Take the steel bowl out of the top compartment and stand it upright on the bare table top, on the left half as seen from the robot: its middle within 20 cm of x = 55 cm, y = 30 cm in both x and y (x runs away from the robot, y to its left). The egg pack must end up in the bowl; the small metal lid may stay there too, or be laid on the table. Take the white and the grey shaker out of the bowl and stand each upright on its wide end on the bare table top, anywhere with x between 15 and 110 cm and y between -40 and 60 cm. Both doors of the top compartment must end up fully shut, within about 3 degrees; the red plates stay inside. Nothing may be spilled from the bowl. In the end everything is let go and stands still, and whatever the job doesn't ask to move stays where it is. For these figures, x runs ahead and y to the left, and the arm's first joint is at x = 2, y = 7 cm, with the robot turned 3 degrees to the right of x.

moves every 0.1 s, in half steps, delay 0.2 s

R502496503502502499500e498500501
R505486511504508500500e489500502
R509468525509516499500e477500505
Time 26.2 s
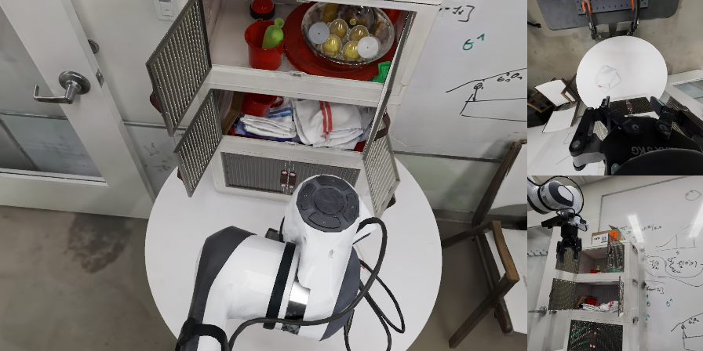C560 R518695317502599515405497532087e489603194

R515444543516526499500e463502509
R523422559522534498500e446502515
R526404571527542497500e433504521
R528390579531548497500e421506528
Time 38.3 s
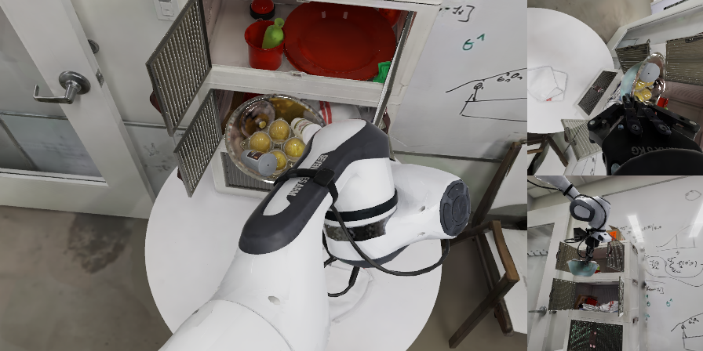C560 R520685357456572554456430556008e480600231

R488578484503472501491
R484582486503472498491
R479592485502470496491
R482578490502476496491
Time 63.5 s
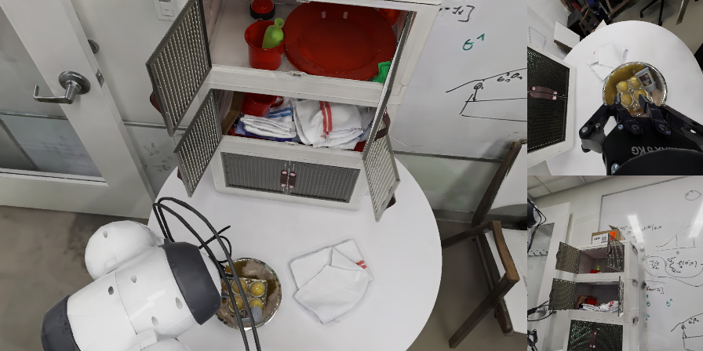C560 R478796335569572511463548421044e461642283

R502476485578580512500
R502478485588590513500
R505478485597600515500
R504478483575576510500
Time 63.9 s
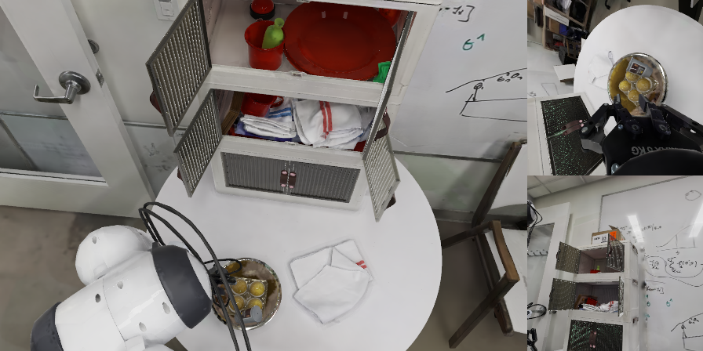C560 R478796335569572511433568471044e458642282

R502480485577580511500
R502480485586588512500
R502482485599602516500
R504484483606608514500
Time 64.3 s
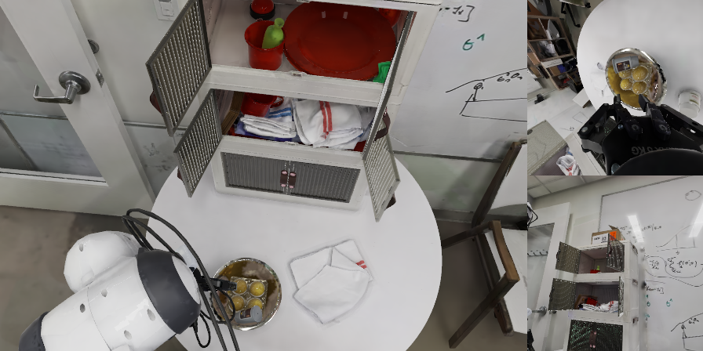C560 R478795335569572511429562533044e454641279

R504488483608612515500
R504492483609612517500
R516504469569590516500
R530512453528568518500
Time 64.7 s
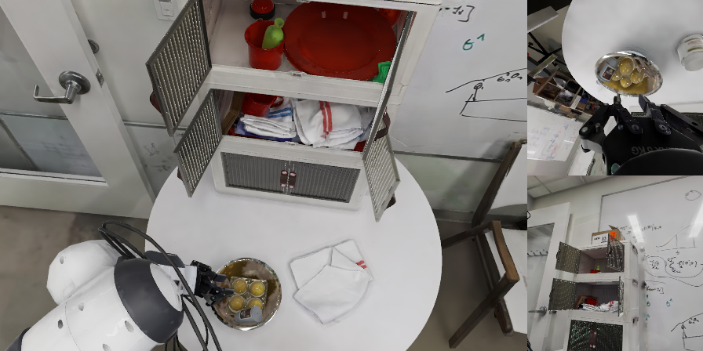C560 R478794335568572511455529584044e450641276

R539516445498548523500e535484518
R541516448486536523500e548480524
R535510450482526523500
R519502460485514517500
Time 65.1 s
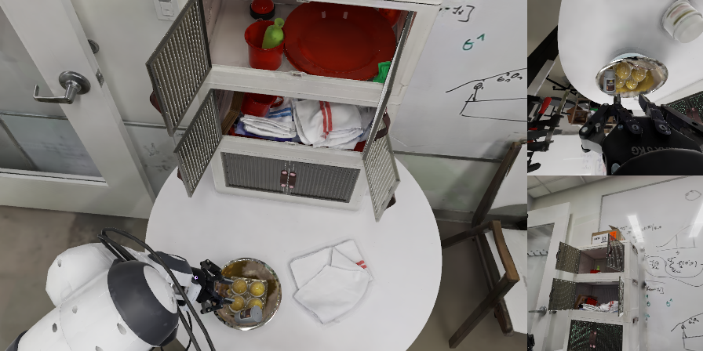C560 R481796330564577501496502600044e450642276

R510498459485510514500
R503494460487508513500
R501492460485508514500
R502490461485508514500
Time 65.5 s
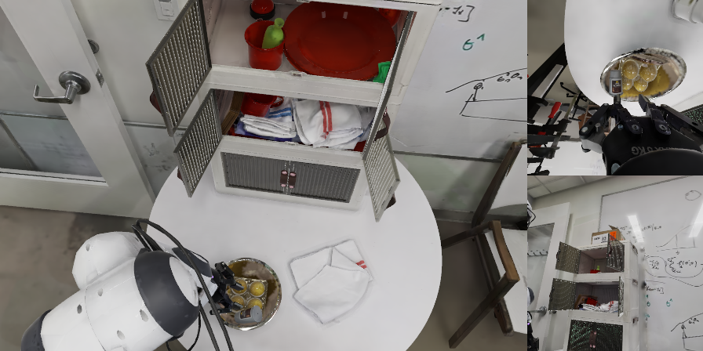C560 R486800327558581491506507600044e455642280

R504490462485508514500
R504490462487508513500
R504488465489506512500
R499486468489502509500
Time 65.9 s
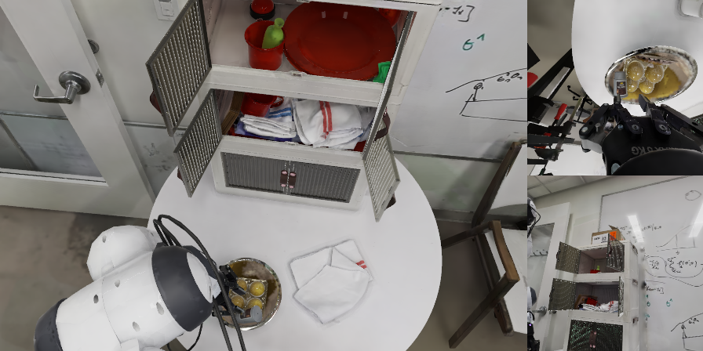C560 R487801324553583484511512599044e459642282

R496484472493500507500
R493484474493498504500
R491482475493498504500
R492482476493498504500
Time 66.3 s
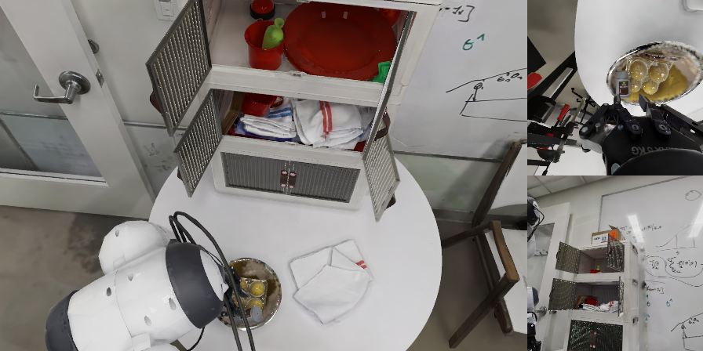C560 R488802323550584481513514598044e462641284

R495482477493498504500
R497484480495498503500
R500486486
R502490492
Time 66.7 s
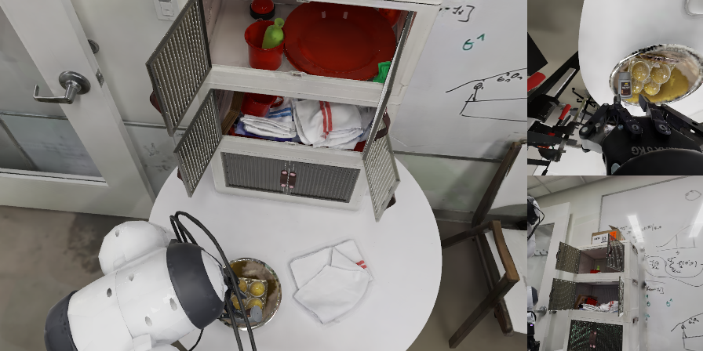C560 R487801322549585480513516598044e462640283

R502496496
hold
hold
hold
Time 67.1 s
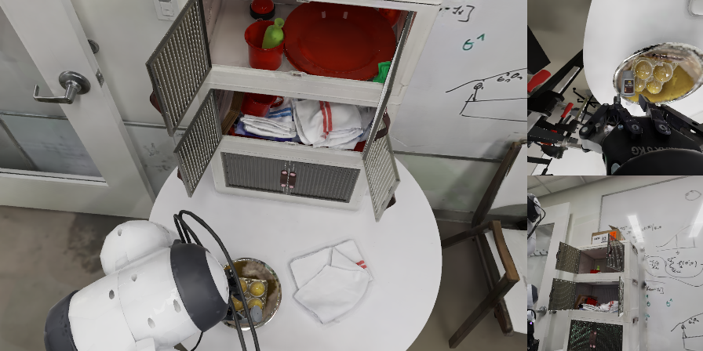C560 R487799320548585479512517598044e464638282

hold
R501504502
R501504502
R501504502
R501504502
R500504504
R500504504
R500504504
R500504504
R499504503
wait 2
